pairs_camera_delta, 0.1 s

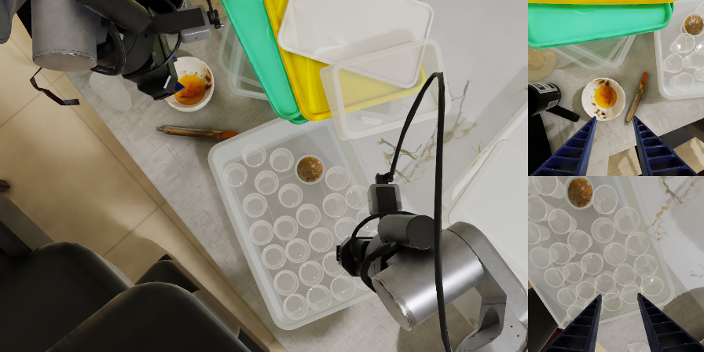R 163 123 824, -9 0 100, 100 0 9, 47. L -140 -167 821, 32 5 94, 29 94 -15, 48. Camera 965, 0 -15 -99

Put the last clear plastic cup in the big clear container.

R: position x=+28 y=+26 z=-9 rotation rx=+1.2 ry=+1.5 rz=-6.9 grip=-1 | L: position x=+0 y=+0 z=+0 rotation rx=-0.1 ry=+0.0 rz=+0.0 grip=-1
